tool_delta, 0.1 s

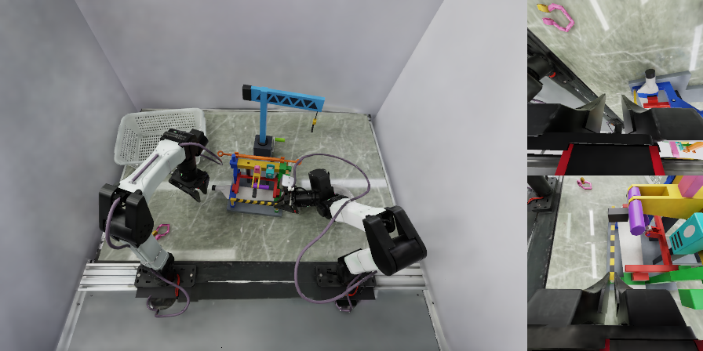R 68 873 387, -92 38 11, 12 1 99, 8. L -203 812 395, -10 99 -10, 46 14 88, 34. Camera 952, 2 86 50, 100 -2 0

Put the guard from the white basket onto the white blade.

R493499503500499503492 L500500500500500500501
